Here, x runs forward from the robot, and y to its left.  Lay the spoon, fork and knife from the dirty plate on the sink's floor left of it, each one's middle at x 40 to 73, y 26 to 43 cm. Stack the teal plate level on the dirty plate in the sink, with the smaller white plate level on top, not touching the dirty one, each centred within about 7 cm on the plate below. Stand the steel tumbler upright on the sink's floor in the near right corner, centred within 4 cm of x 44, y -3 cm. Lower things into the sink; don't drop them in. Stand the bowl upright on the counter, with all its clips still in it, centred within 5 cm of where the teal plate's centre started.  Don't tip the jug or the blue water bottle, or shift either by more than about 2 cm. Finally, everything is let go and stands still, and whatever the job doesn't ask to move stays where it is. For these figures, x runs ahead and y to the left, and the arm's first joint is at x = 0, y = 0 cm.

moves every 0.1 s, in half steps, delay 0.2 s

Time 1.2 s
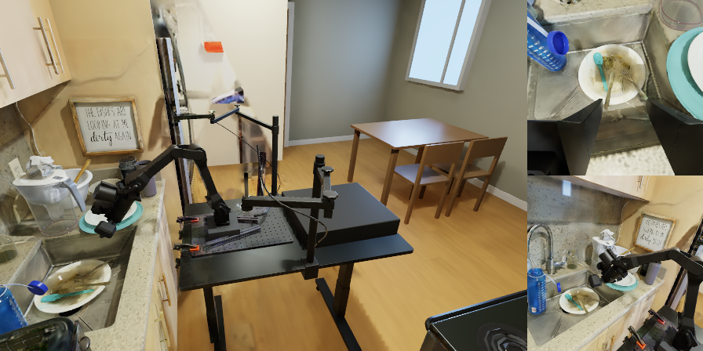C527 R343674464439579494492501600043

R463616466499512489493
R465618470501512490500
R466606482501510493500
R471592488501506493500
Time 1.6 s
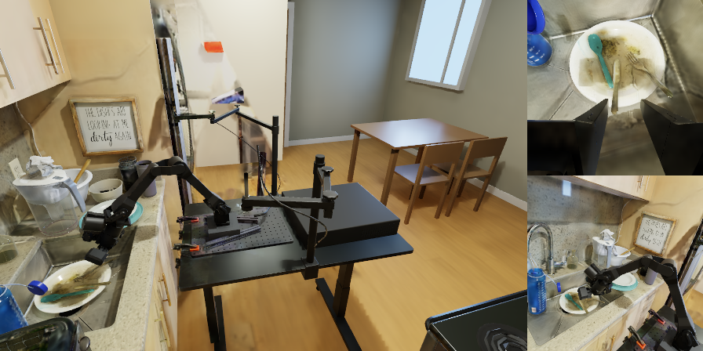C527 R336698457446584499500501600034

R481562495500504494500
R486538498
R493516499
R494504500
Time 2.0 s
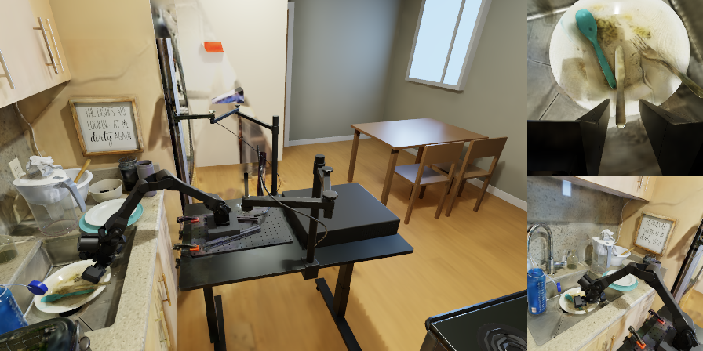C527 R332715455450587502504500600033

hold
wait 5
R494512500
R486526501
R482548500
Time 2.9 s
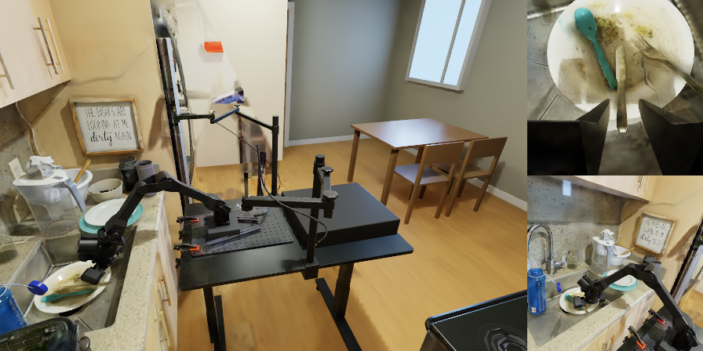C527 R331716455450586502505501600033

R478560498500498500500
R486552498
R493534499
R497514500502500501467
